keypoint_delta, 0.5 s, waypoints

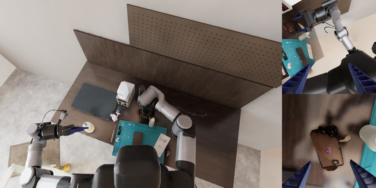R 48 1165 401, 5 100 1, -10 1 -100, 85. L -325 975 224, 99 -4 15, 1 -94 -34, 85. Camera 1216, 1 91 42, 100 -1 0

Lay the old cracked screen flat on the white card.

R506508506506501502489501495 L500500500500496499500504502
